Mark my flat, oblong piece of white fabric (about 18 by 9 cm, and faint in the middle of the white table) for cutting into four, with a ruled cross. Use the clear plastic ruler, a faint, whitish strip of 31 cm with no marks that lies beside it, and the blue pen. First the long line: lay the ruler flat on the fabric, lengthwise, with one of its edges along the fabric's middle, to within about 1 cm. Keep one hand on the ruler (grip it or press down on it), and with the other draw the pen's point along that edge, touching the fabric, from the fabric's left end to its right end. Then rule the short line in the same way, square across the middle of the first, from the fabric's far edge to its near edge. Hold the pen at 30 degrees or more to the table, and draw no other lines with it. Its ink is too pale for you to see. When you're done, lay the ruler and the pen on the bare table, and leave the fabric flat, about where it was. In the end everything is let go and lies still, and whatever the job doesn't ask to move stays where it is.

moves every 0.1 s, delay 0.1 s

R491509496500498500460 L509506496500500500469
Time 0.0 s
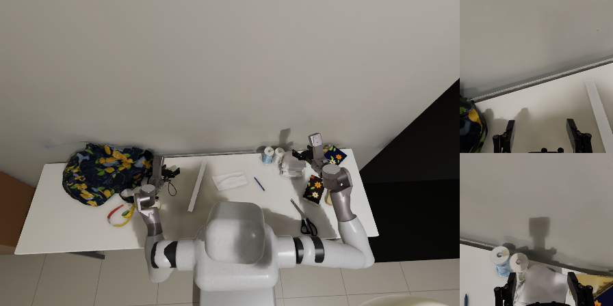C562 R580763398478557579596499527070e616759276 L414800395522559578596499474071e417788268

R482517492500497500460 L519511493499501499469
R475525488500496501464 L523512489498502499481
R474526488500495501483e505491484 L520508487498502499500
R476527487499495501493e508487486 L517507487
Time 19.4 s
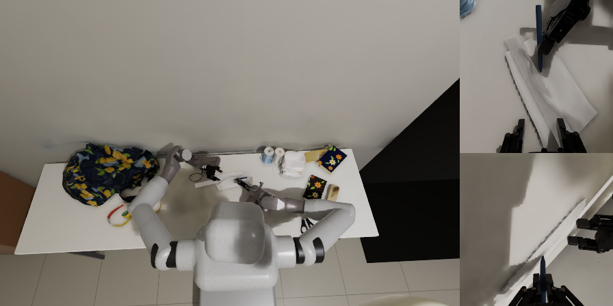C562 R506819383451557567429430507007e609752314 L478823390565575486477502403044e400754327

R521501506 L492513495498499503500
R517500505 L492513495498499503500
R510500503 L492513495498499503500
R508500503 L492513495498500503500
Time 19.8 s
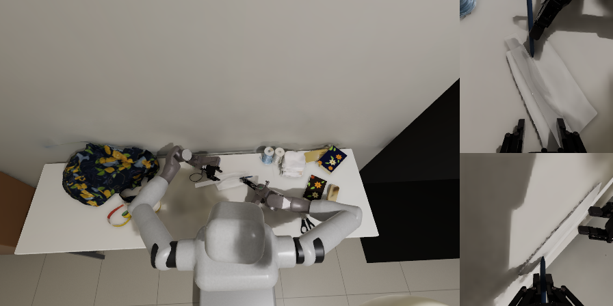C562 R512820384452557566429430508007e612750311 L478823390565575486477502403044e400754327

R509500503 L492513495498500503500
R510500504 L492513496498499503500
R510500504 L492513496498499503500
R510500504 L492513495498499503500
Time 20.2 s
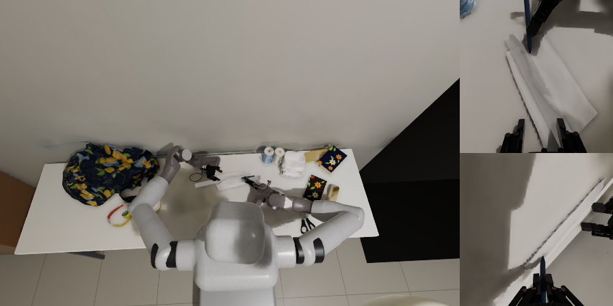C562 R515820385452557566429430508007e613749310 L478823390565575486477502403044e400754327

R510500504 L492513495499499503500
R507500503 L492513495499499503500
R504500502 L492513495498500503500
R503499502 L492513495498500503500
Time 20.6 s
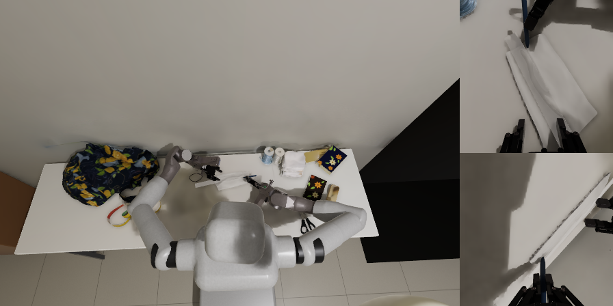C562 R517820385452557566428431508007e614748309 L478823390565575486477502403044e400754326

R502499502 L492513496498499503500
R501499501 L492513495498499503500
R501499501 L492513495498499503500
L492513495498499503500
L492513495498500503500
L492513495498500503500
L492513495498499503500
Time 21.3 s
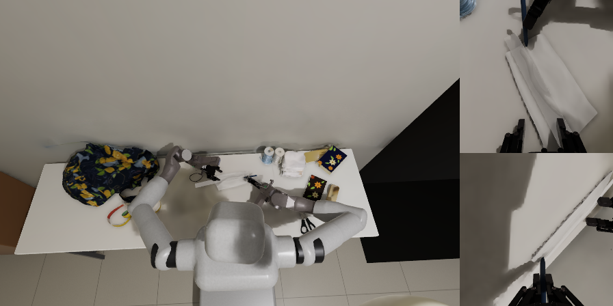C562 R518820386452557567428431508007e615748308 L478823390565575486477502403044e400754326

L492513495498499503500
L492513495498499503500
R506500502 L492513495498499503500
R512500503 L492513495498499503500
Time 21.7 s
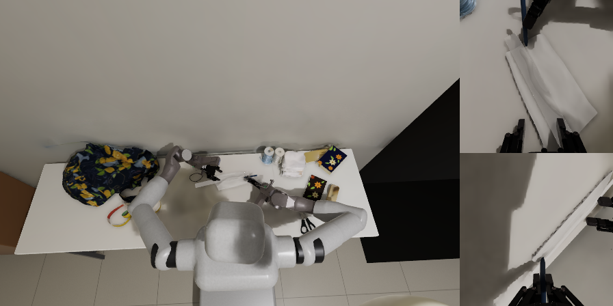C562 R518820386452557566428431508007e615747308 L477823390565575486477502403044e400754327

R512490501 L492513495498500503500
R506479498 L492513495498500503500e497494502
R500476496497504505494 L497502497498499503500e497489504
R499480495493510509494 L502491499499500504500
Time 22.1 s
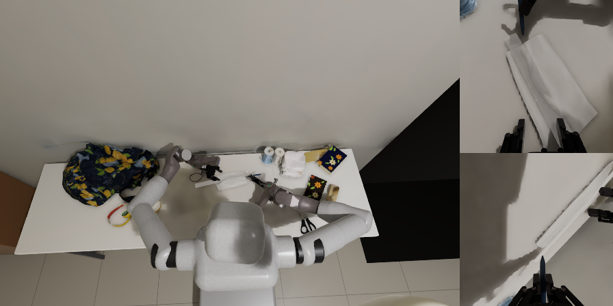C562 R523815386453558566430430512007e618744305 L477823390565575486478501403044e398752327

R499484494491512511494 L496488495499494506500
R498488492490511511494 L490487493500488508500
R500491493490511511494 L485493489500486509500
R499492493490511511494 L486496487500486509500
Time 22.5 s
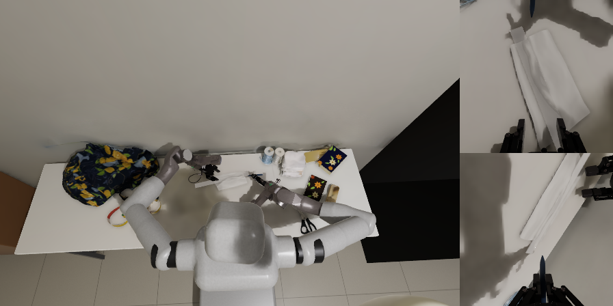C562 R524810383456561566446424535007e619743303 L474819388557582495493499400044e392748323

R499492493490512510494 L486500486500486509500e481491483
R499492493490512510494 L486501486500486509500
R498494495495506507494 L491501490499492506500
R498495497496505506494 L495503492499494503500
